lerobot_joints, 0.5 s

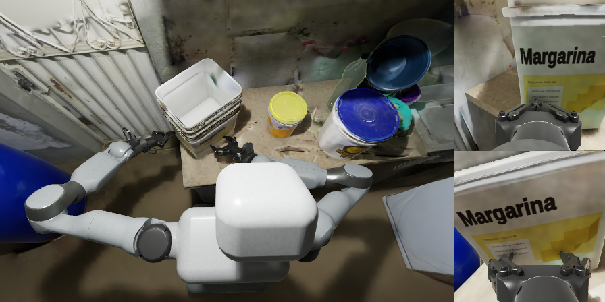R joints -3 38 -60 122 85 -8 31, 475 52 89, 61 63 -47, 62 -75 -20, 89. L joints 141 14 -77 -93 -74 -15 28, 525 261 95, 58 -72 -38, -78 -63 1, 0. Camera -22 27 1126, 39 -2 -92, -2 -100 1
{"right_j1.pos": -2.9, "right_j2.pos": 37.9, "right_j3.pos": -60.0, "right_j4.pos": 121.9, "right_j5.pos": 85.1, "right_j6.pos": -7.7, "right_j7.pos": 31.5, "right_grip.pos": 100, "left_j1.pos": 141.1, "left_j2.pos": 14.1, "left_j3.pos": -76.7, "left_j4.pos": -93.1, "left_j5.pos": -74.2, "left_j6.pos": -14.9, "left_j7.pos": 27.7, "left_grip.pos": 0}

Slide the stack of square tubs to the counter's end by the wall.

{"right_j1.pos": -3.4, "right_j2.pos": 42.9, "right_j3.pos": -59.2, "right_j4.pos": 120.7, "right_j5.pos": 86.3, "right_j6.pos": -6.6, "right_j7.pos": 38.1, "right_grip.pos": 100, "left_j1.pos": 142.0, "left_j2.pos": 18.0, "left_j3.pos": -77.5, "left_j4.pos": -88.6, "left_j5.pos": -77.2, "left_j6.pos": -15.2, "left_j7.pos": 28.8, "left_grip.pos": 0}
